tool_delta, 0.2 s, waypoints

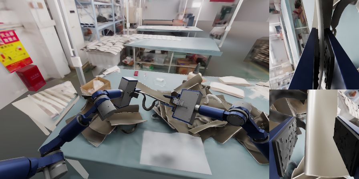R 173 427 455, -61 37 70, 41 -61 68, 38. L 25 416 530, 53 46 71, -33 88 -33, 4. Base. Camera 753, 0 61 79, 100 -1 0

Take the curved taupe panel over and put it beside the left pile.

R505504474500500500516 L500500500500500500496 B500500500
